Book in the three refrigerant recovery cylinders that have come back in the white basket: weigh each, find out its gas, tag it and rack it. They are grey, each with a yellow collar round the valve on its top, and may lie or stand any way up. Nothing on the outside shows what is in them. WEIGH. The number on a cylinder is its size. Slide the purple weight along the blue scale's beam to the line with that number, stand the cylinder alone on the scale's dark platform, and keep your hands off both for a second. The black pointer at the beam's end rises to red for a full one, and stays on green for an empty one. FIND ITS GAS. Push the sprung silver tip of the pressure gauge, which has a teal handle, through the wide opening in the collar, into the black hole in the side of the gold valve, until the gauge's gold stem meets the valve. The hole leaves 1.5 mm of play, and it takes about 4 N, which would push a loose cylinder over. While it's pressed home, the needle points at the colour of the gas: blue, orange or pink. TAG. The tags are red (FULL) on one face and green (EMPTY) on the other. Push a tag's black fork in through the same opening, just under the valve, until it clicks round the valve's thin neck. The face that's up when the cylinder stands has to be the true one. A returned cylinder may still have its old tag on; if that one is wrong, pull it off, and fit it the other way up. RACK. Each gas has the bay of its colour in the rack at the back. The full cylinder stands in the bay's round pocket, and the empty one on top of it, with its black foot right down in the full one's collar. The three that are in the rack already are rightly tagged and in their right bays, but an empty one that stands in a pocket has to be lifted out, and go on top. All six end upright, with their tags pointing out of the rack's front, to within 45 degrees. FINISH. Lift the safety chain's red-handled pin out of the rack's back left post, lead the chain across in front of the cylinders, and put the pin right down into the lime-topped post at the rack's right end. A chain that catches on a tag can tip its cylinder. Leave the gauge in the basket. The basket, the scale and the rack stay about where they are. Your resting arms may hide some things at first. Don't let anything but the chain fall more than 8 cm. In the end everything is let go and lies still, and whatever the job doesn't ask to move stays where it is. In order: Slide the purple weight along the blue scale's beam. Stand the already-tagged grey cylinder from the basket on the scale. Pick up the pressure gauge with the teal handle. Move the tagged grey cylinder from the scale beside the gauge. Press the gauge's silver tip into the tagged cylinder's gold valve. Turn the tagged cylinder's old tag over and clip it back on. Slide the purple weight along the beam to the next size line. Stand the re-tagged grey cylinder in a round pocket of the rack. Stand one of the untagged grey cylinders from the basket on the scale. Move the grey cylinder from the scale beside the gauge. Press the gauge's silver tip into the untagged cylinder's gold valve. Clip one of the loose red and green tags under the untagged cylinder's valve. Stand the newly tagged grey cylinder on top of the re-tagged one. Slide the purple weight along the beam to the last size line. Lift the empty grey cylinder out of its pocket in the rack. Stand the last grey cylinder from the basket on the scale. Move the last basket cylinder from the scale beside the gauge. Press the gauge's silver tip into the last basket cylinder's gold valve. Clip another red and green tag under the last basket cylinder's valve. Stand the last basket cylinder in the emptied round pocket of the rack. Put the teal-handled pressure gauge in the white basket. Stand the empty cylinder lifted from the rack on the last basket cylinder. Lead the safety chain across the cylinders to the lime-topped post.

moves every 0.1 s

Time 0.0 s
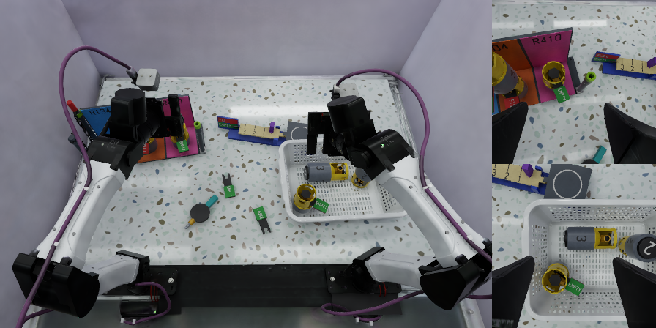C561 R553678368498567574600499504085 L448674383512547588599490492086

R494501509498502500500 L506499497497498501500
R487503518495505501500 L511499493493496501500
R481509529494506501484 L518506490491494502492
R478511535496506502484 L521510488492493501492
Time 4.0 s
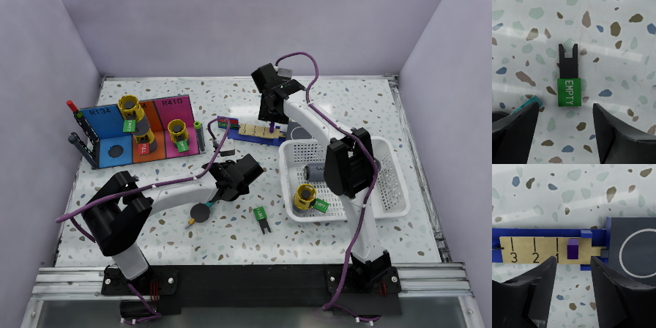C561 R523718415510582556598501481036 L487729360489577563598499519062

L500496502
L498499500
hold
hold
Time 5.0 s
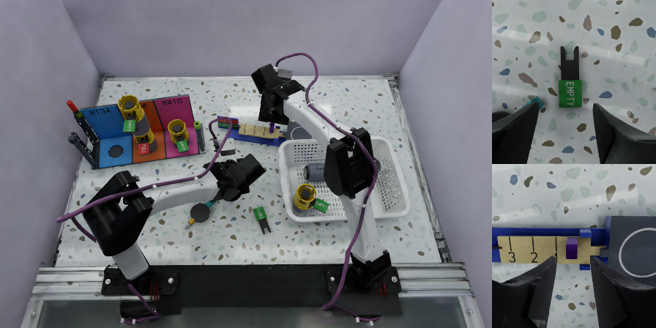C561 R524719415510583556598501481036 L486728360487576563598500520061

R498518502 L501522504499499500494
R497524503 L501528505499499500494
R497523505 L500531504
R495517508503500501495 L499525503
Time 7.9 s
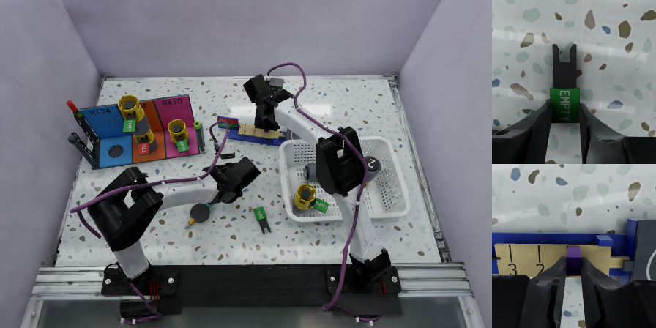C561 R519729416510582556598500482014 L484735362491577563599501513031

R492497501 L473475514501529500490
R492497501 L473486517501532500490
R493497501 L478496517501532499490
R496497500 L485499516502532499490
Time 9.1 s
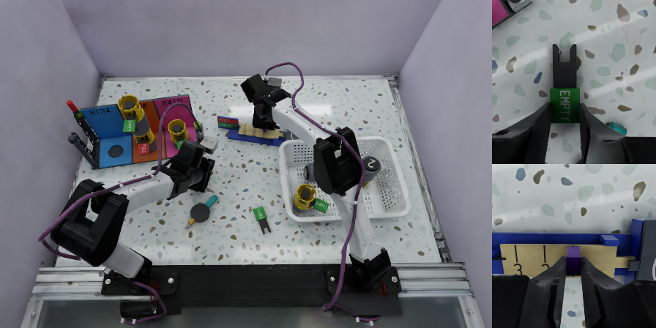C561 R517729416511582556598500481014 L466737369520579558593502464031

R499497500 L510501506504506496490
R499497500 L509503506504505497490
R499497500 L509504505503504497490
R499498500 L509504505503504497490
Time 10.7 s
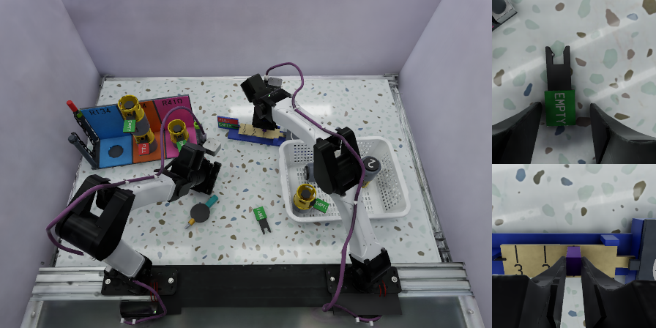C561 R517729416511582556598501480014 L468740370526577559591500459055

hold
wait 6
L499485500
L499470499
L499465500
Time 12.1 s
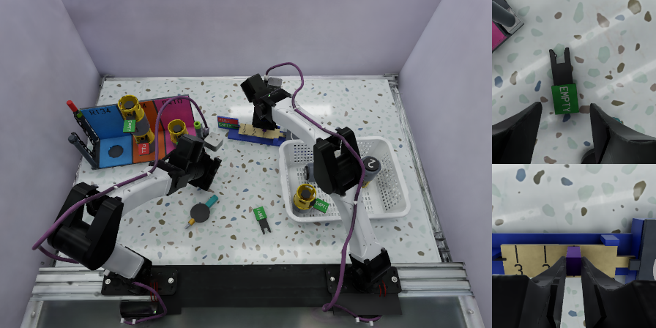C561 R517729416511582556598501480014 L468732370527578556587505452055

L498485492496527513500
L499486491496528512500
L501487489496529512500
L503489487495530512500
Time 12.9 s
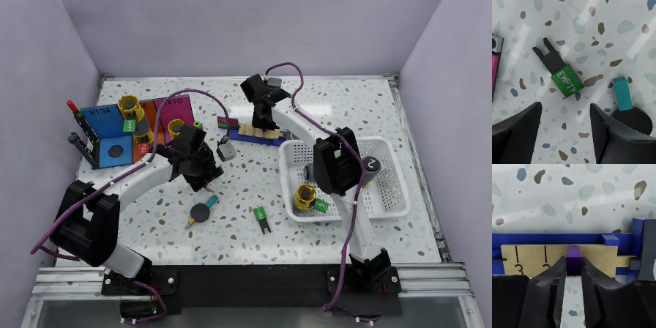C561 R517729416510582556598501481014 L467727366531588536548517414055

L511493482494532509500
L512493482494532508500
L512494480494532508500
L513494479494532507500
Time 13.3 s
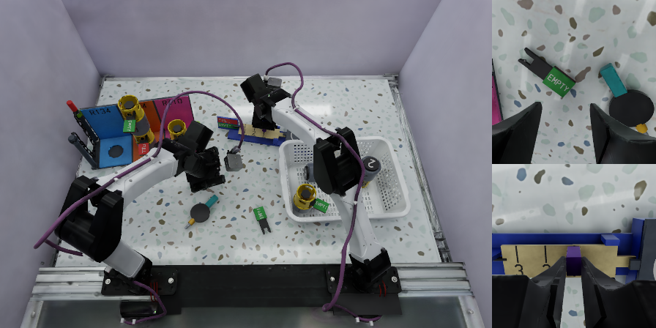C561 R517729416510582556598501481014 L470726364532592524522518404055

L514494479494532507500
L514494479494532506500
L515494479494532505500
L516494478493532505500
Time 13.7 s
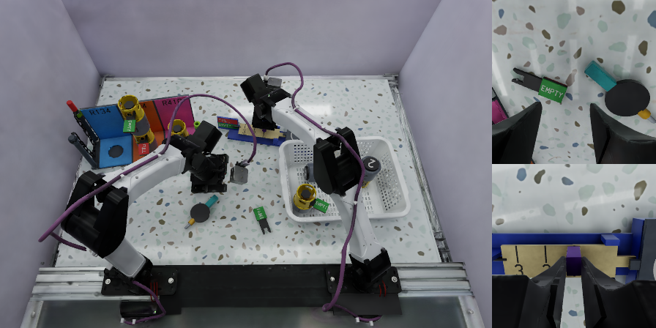C561 R517729416510582556598501481014 L473726360531594512493515401055

L517494477493532504500
L517494477492533504500
L517494476492532503500
L517494475492532503500
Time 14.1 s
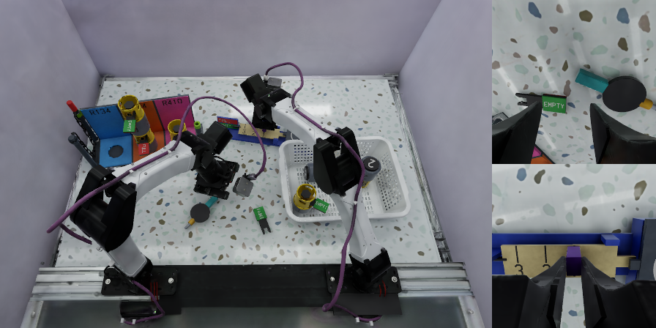C561 R517729416510582556598501481014 L478725357530596501465512407055

L518494474491532502500
L518494474491532502500
L518495474490532501500
L517495474490532501500
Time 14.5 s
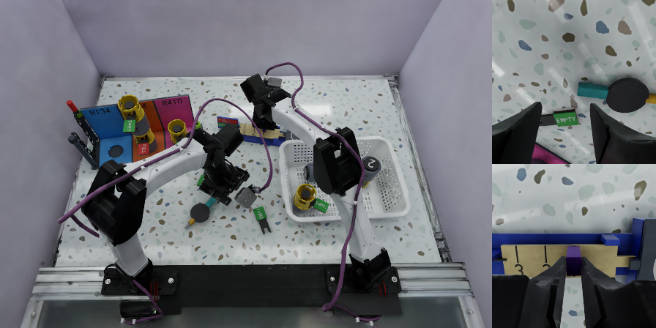C561 R517729416510582556598501481014 L484726354527596490440508421055

L517495473490532500500
L517494473489532500500
L517494472489532500500
L517494472488531499500
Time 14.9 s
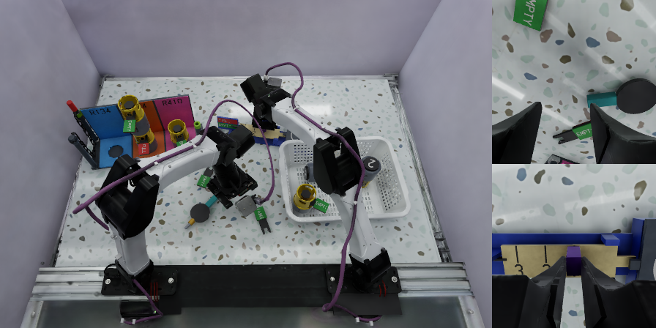C561 R517729416510582556598501481014 L491726351522595479420506441055

L517494472487531499500
L516494471487531499500
L523495470488524499500
L526496468490516500500
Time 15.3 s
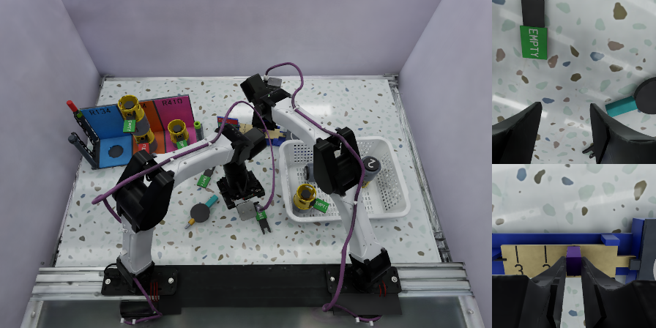C561 R517729416510582556598501481014 L498727348517593469407505463055

L527496468491510501500
L523496471492506502500
L517497477492502502500
L512498482492500503500
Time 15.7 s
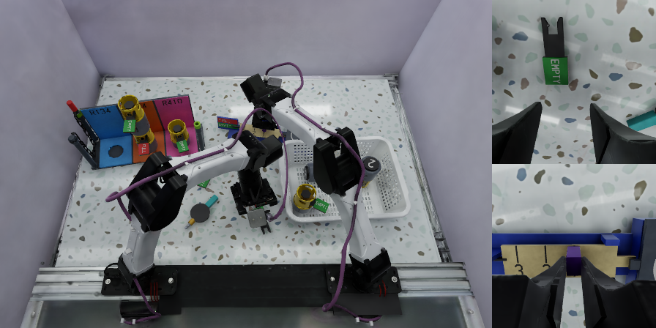C561 R517729416510582556598501481014 L507728344516593466404506471055

L509498484492498503500
L508498485493498503500
L507497484493498503500
L507496485494498503500
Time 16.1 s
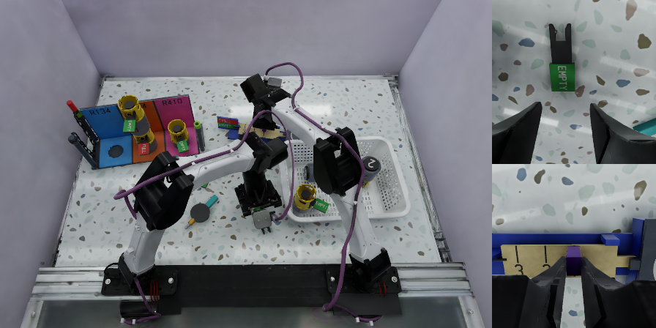C561 R517729416510582556598501481014 L510730343515592465404505471055

L508496486494499502500
L508497486494499502500
L505496487494499502500
L503495487494498502500
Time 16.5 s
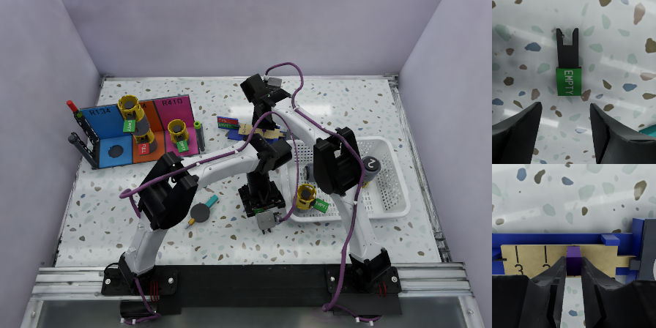C561 R517729416510582556598501481014 L512731343515592465404504471055

L502494488495498502500
L501493488495498502500
L501493488495499502500
L501493488495499502500
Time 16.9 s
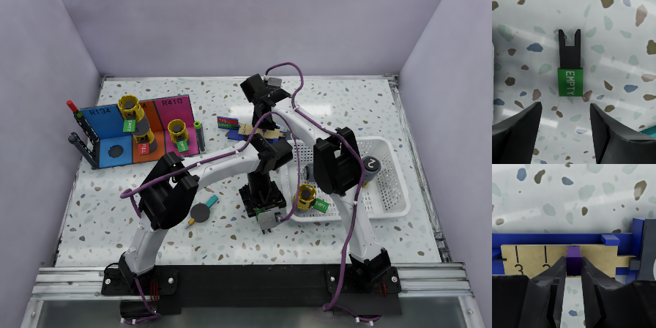C561 R517729416510582556598501481014 L513730343516592464405505470055

L500494488495499502500
L496497489495499503500
L494499492496499503500
L495500496498500502500
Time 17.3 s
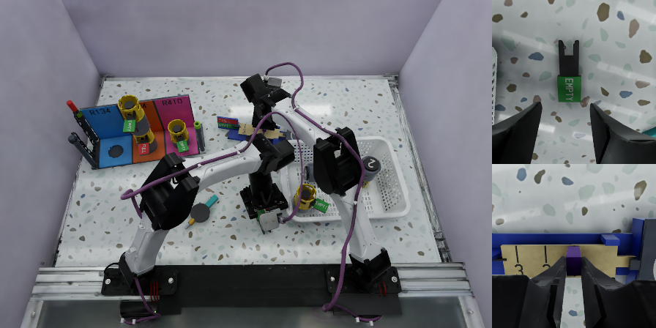C561 R517729416510582556598501481014 L513729340515591461405502469055

L497500499
hold
hold
L500500502
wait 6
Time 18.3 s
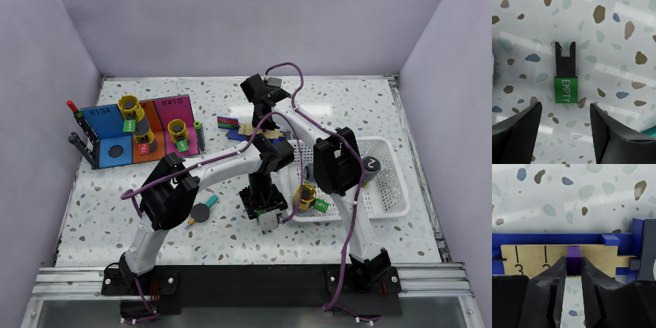C561 R517729416510582556598501481014 L512729339514591460405501469055

R501500500500500500514 L500511504
R501500500500500500512 L499521506
R501486500499500500510 L499525506
R505480498 L498528504
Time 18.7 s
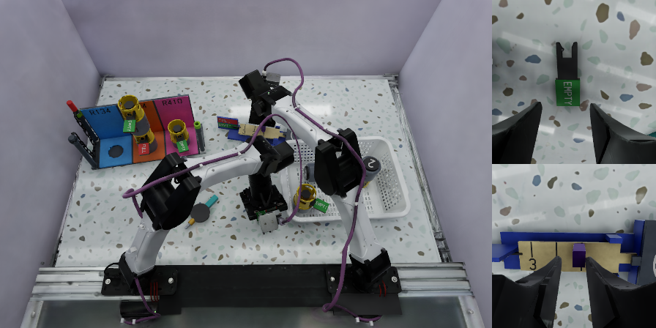C561 R514721417508580559598504482026 L512732340514591460405502470055

R508475497496501498500 L498526503
R510491494494501497500 L499518504
R520510486490494494500 L498516503
R527522481488488492500 L498515503
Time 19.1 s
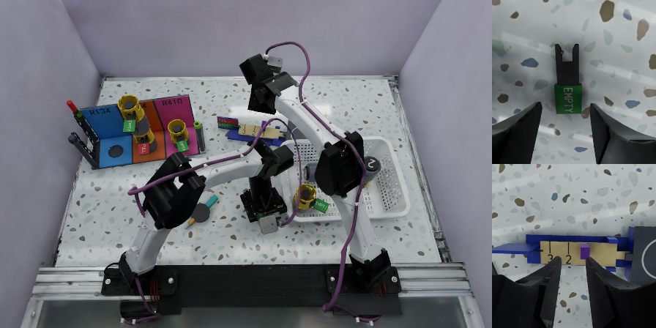C561 R514709418505578563598507484026 L513736340514591460405502470055

R531523477488481491505 L497516502500499501494
R530518477490478494505 L496515502500499501494
R532514476493475496512 L496513502500499501491
R532514474493474497509 L496511502500499501495
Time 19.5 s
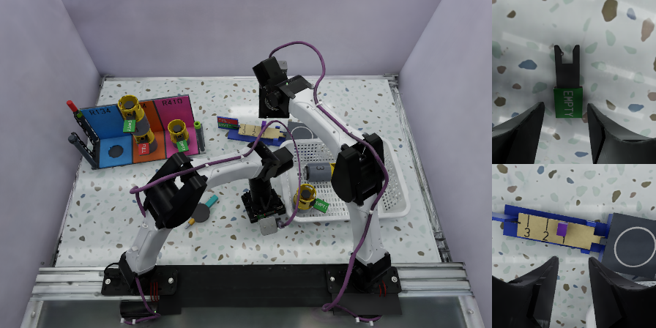C561 R522706409499580559600500502035 L513738340515591461405503470048

R531516469493472497514 L496509502500499501492
R529517468493472497508 L496508502499499502494
R523522474493477497506 L496508501
R522525471493478497509 L496507501499499502473
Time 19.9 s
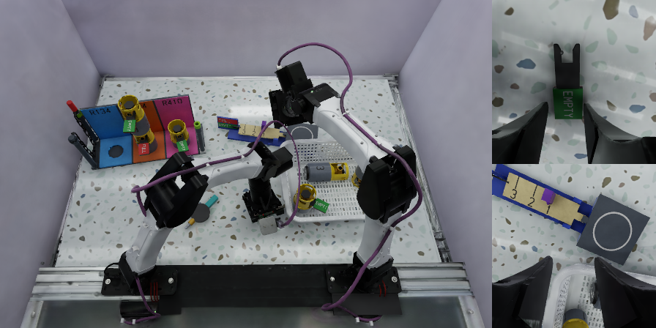C561 R530700400487580558597498524046 L513739340514591460405502470038

R522526469492478497508 L497504500500500501474
R523530468491480497506 L498501500500500500481
R525526466491479498508 L499501500501500500485
R525524463492478498508 L499501500501500500485
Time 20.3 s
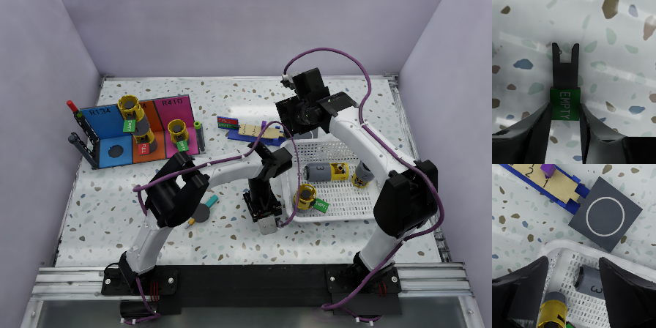C561 R536699391480581555591495540057 L512740340514591460405501469031

R523527463491479498506 L499501500501500500485
R522527460490478497509 L495498498500494500490
R522528458490478497509 L492494496500488500490
R521533458488479497506 L491493495500485501490
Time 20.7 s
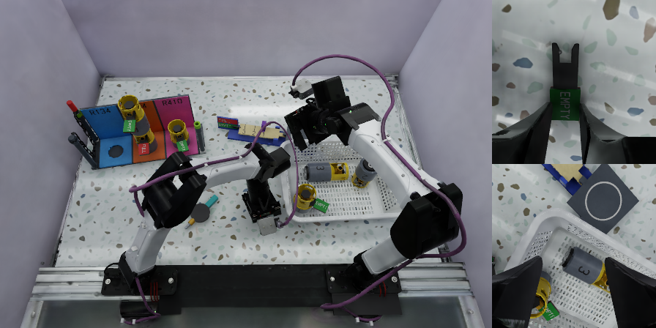C561 R543695382472580553583492555068 L511739340517591461406503466031

R522534453486478496508 L489490493499480502490
R521533452486476497508 L490488493500478501490
R517535457486479497506 L491487493500479500490
R517536452485477497509 L492485491500478499490
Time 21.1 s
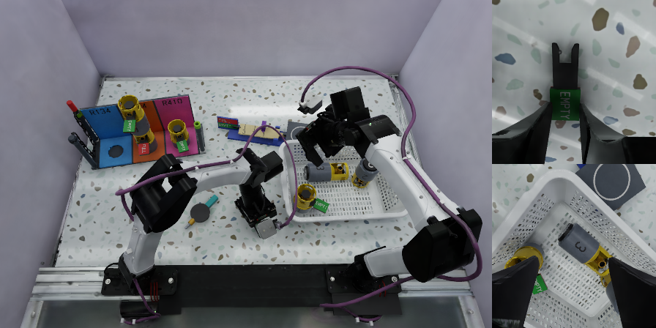C561 R549694372466581549573490568076 L507739337520591463412500452031

R515535450485475497508 L496483491501475498490
R511536458484479498506 L500483494501480497490
R509537457484478498500 L501482493501478497490
R507538456484476498500 L503481495502476496490
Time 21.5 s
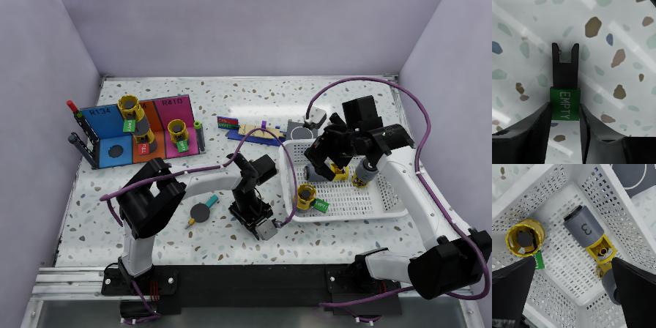C561 R553694362461583541557487581083 L503739334525591467425497434031

R505543453483473498500 L501482491502473496490
R503544452483471498500 L502481489503471495490
R494547459484469499500 L506480491504470495490
R487551463483469499500 L508483491505470495490
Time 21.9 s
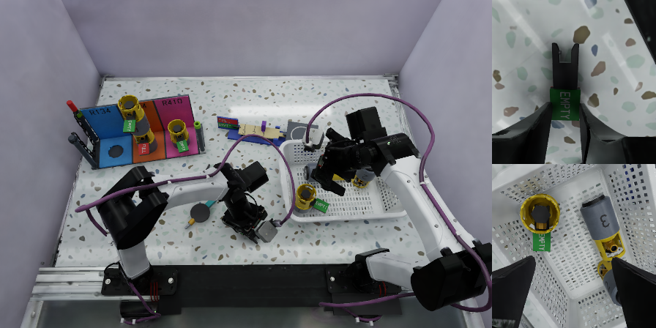C561 R554698353457586529535486592083 L498737328532591473444495417031

R480556471483469499500 L510485493504469496490
R474558476483470499500 L510486494504469496490
R480552481484478500500 L513486496504468495490
R487543484485487501500 L514486497505468495490
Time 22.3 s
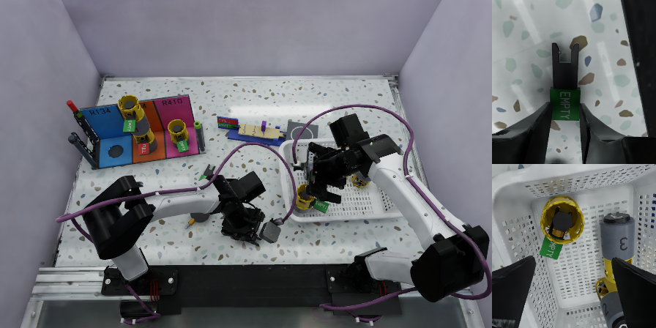C561 R549706349456588515512489599083 L497737324535592482464495407031

R494532487487494502500 L516487499505468495490
R495528488488496503500 L518487500505468494490
R496528487487497503500 L520488502505467494490
R496528486487498503500 L520488503505467494490
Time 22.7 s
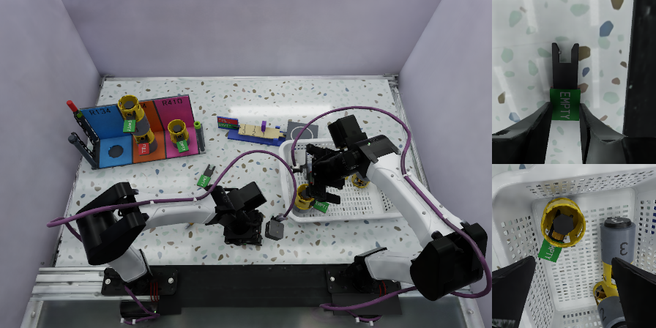C561 R549708349455588512508490599083 L498738321537593494494496400031

R497526487487498502500 L523487506505467493490
R497518490490499501500 L524487507505467493490
R498508496495500501500 L525488510505467493490
R500502498 L526490510505467493490
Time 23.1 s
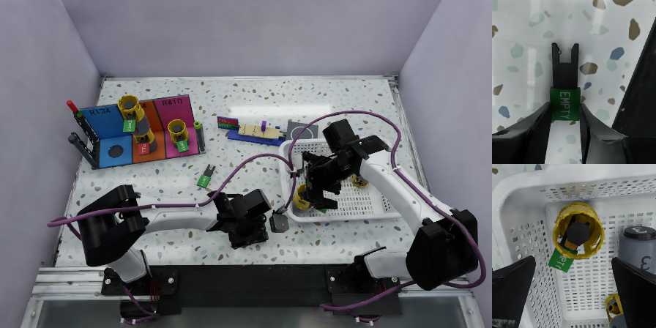C561 R547714346454589503506500600083 L500738321536593506522498402031

L524495510505475494490
L522499510505483494490
R502499500 L520499510505490494490
R501498500 L518499509505494494490
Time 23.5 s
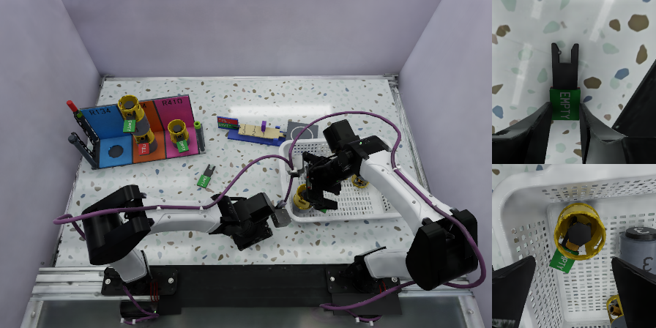C561 R547714346453588502506500600083 L503739321536592512536498407031

L515500507504496495490
L513502506504498496490
L511501505503498497490
L509501504503498497490
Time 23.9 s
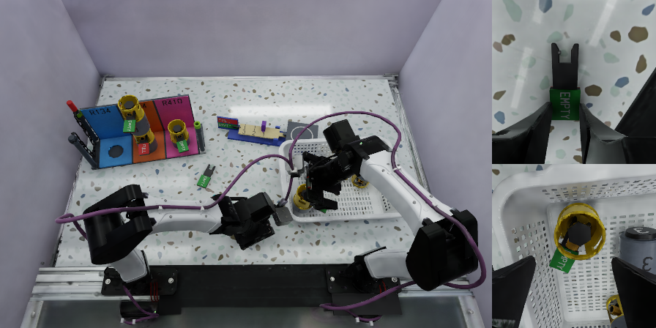C561 R547714346453588503506500600083 L504740322538591514537499407031

L508501503503498498490
L508501503503498498490
L508501503503498498525
L507501503503499498525
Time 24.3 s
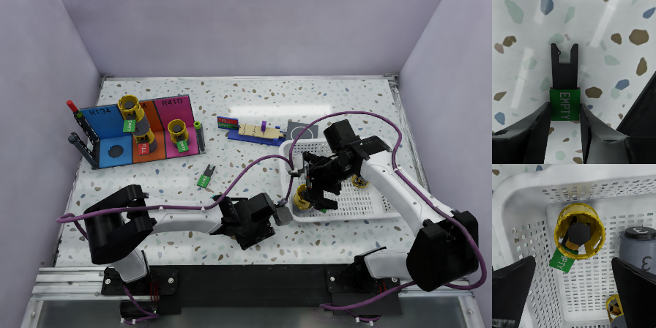C561 R547714346453588503506500600083 L505740322538591515538499407033

L506501502502499498522
L504498503
L502498503
L501498502
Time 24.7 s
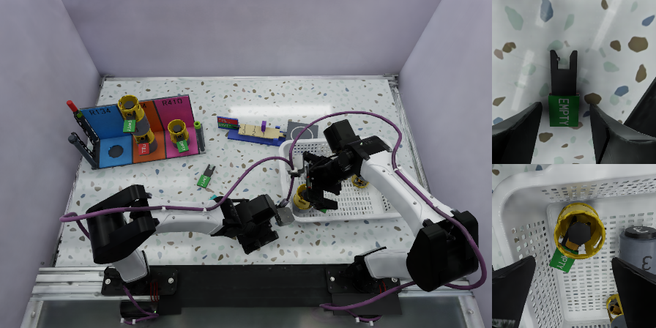C561 R548714346453588503506500600083 L506740323539590517539500408055

L501498501
L500491501
L500486501
L500481501
L500478500
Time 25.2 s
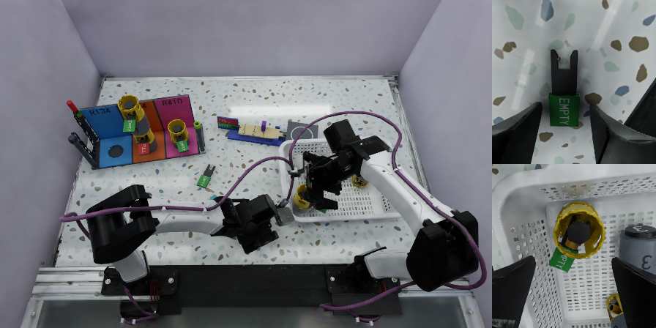C561 R548714346454589503506500600083 L506740322538591517539500408055

L501475501
L503472501
L505470502501500497500
L506468502501500496500
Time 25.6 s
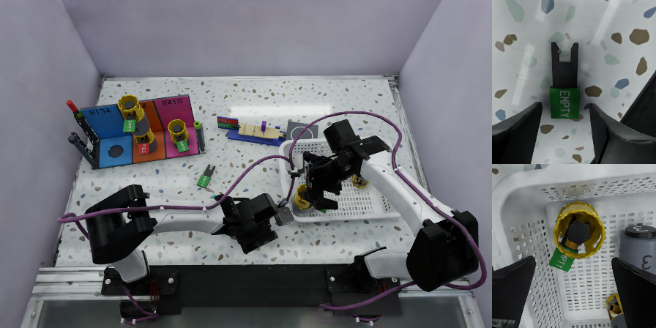C561 R548714346454589503506500600083 L505739322536592516539501408055

L506469502501500496500
L506472502501500496500
L505476502501500496500
L505478502501500496500
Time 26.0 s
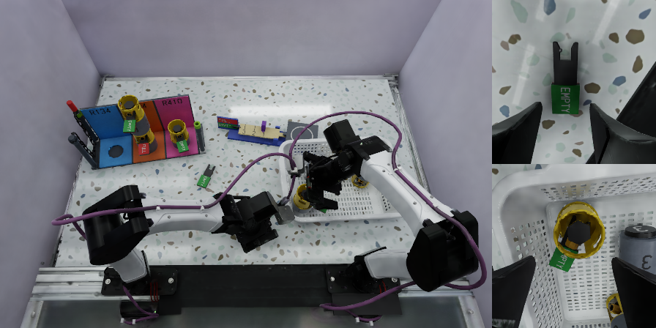C561 R548714346454589503506500600083 L505737322536592516539501408055

L505478502501500496500
L506478502501500496500
L506478502501500496500
L507480502502500495500
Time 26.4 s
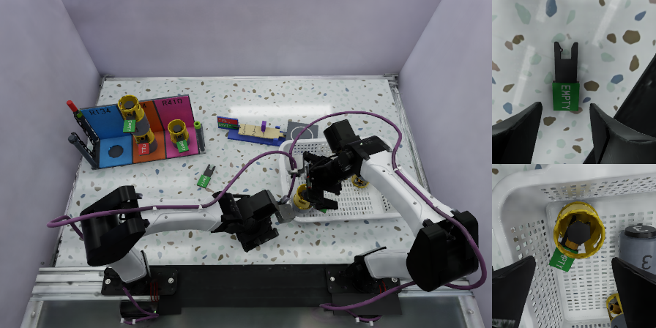C561 R548714346454589503506500600083 L505735322536592516539501408055

L504487501501500497500
L500497500
L499503499
L499504499
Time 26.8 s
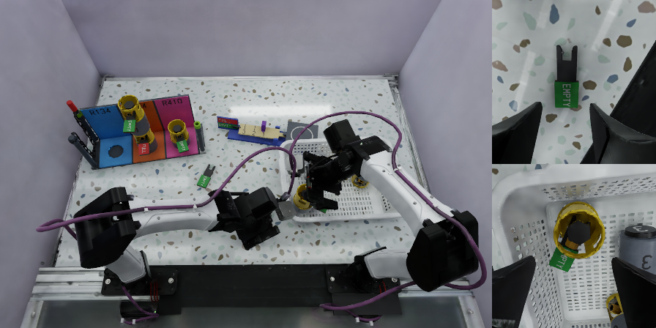C561 R548714346454589503506500600083 L506730323540590517539501408055

L500504500
L501503500
L501503500
L501503500
L500504500
L500503500
hold
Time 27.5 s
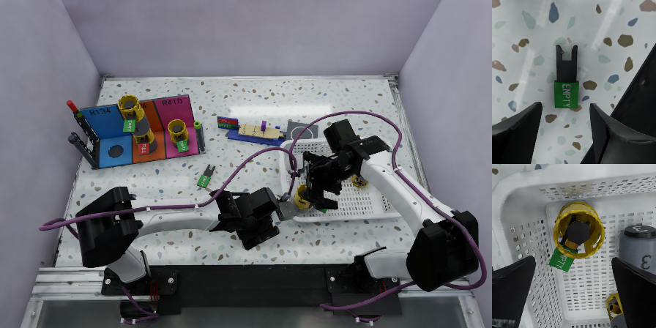C561 R548714346454589503506499600083 L506731323539591517539501408055

hold
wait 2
R496508503500503500500 L496487503500496493500
R492516505499506500500 L493475507500490486500
R490522505499506500500 L485463511501487481500
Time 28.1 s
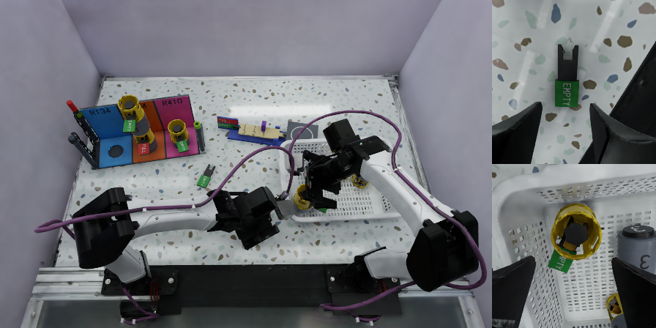C561 R547714347453588505509499600083 L505729324542589519542499409055

R489528504499505500500 L479456513501486478500
R491529502498504499500 L480461511500488481500
R492525502499503499500 L479467510499491483500
R492522503 L476473509498492486500
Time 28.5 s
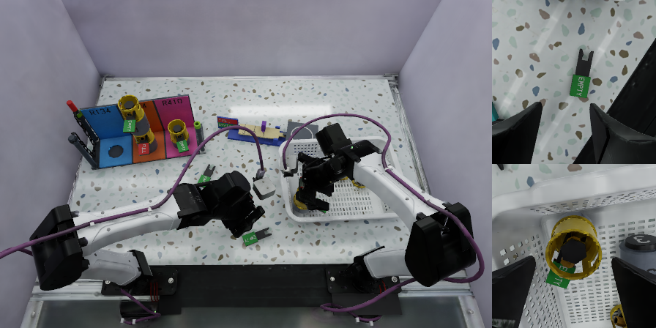C561 R544719348454588505512500599083 L501715328555579528553494415055

R493522501 L471474509497492487500
R496520500 L477481504497495490500
R498518499499501499495 L476481502497496491500
R498516499499501499495 L474484502496497492500
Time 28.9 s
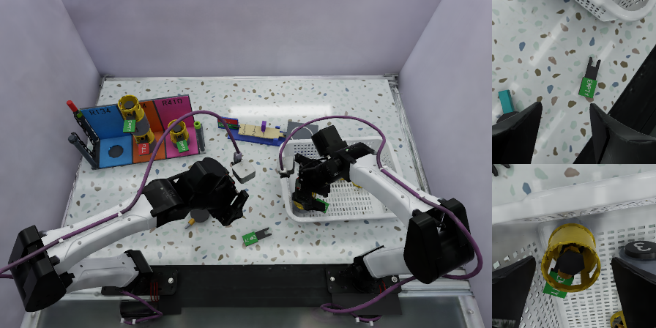C561 R542721349453588506513500599083 L494705334562570535559487420055

R498516498 L469481504496496491500
R499516497 L474484503497497492500
R500514496498500499493 L477481501498499491495
R501513496499500499493 L477479502498500491495
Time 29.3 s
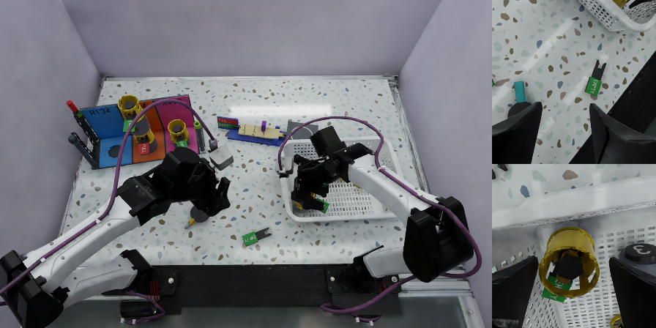C561 R542722349453588507513499599075 L485699338565565539565479427053

R501512496499500499495 L473473506499499490500
R501512496 L480475504501500491500
R501510496499500499493 L483469503502502490500
R500506499499500499493 L482469503502502489500
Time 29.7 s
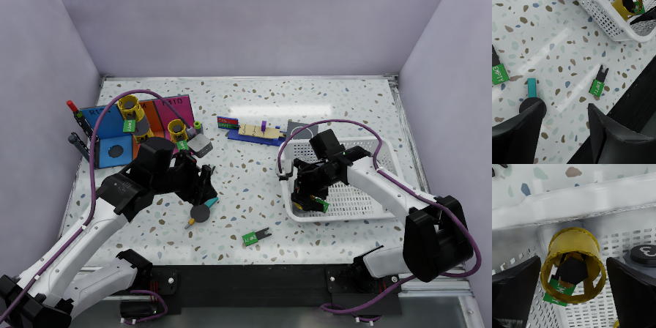C561 R542725348454588506513500599069 L477692342567560544569473433051

R500503500500500499494 L477465506501501488500
L482471504502501490500
R500499500500500500475 L485470501503503490500
R500499500500500500476 L484470501502503489500
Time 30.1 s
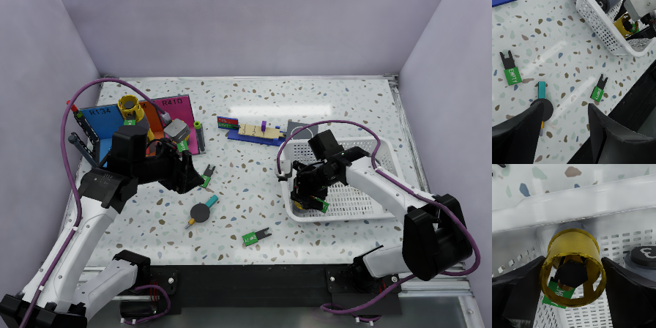C561 R542725348454589506513500599058 L469684347569554549571467437051

R500499499500500500482 L479465504502501487500
R500499500500500500487 L483471504503501489500
R501499500500500500487 L487473502502502488494
R500499500500500500487 L486473502501502487494
